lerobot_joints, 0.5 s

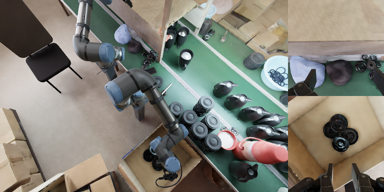R joints -185 -102 -106 -62 90 27, -174 -768 235, 0 1 -100, -85 53 0, 32. L joints -46 -54 -111 -85 69 40, 377 304 516, 48 -3 -88, -1 -100 3, 87. Camera -242 -622 1361, 23 27 -94, 76 -65 0
{"right_j1.pos": -184.7, "right_j2.pos": -101.6, "right_j3.pos": -106.1, "right_j4.pos": -62.3, "right_j5.pos": 90.1, "right_j6.pos": 26.8, "right_grip.pos": 36, "left_j1.pos": -45.8, "left_j2.pos": -53.9, "left_j3.pos": -110.6, "left_j4.pos": -85.1, "left_j5.pos": 69.4, "left_j6.pos": 39.9, "left_grip.pos": 99}

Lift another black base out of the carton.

{"right_j1.pos": -190.1, "right_j2.pos": -103.6, "right_j3.pos": -105.1, "right_j4.pos": -61.4, "right_j5.pos": 90.1, "right_j6.pos": 25.7, "right_grip.pos": 35, "left_j1.pos": -45.8, "left_j2.pos": -53.9, "left_j3.pos": -110.6, "left_j4.pos": -85.1, "left_j5.pos": 69.4, "left_j6.pos": 39.9, "left_grip.pos": 100}
